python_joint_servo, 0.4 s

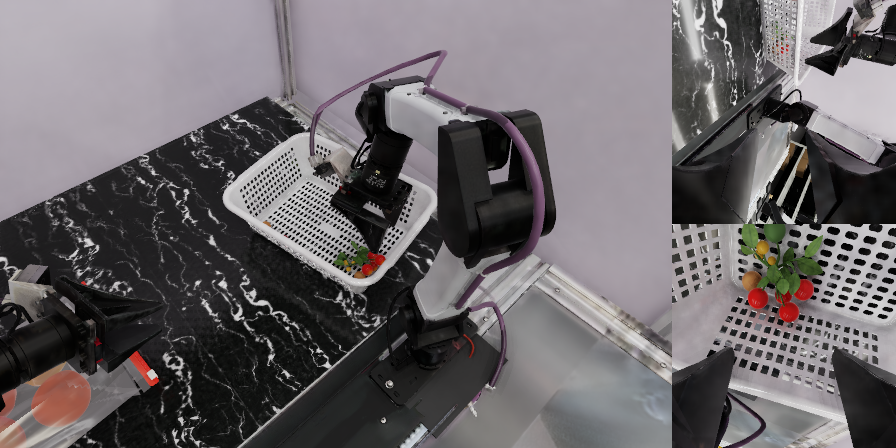R joints -25 81 60 -72 -14 -47, 184 -371 102, 6 24 -97, 38 -90 -20, 79. L joints -30 80 49 -5 42 -66, 238 13 188, 20 -88 -43, 11 -41 90, 40. Camera -126 2 698, 48 -42 -77, -66 -75 0
right.servo_j([-0.435, 1.422, 1.052, -1.258, -0.250, -0.818])
right.gripper.move(0.079)
left.servo_j([-0.527, 1.389, 0.852, -0.079, 0.726, -1.145])
left.gripper.move(0.040)

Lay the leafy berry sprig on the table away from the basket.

right.servo_j([-0.381, 1.464, 0.896, -1.023, -0.254, -0.772])
right.gripper.move(0.080)
left.servo_j([-0.527, 1.390, 0.852, -0.084, 0.726, -1.145])
